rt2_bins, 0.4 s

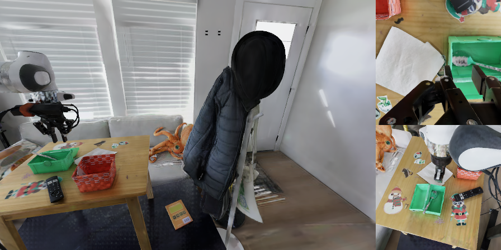R 585 143 150, -2 3 -100, -27 96 3, 32. Camera 15 -434 478, 92 2 -39, 3 -100 1

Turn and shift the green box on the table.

0 128 129 95 128 128 128 162
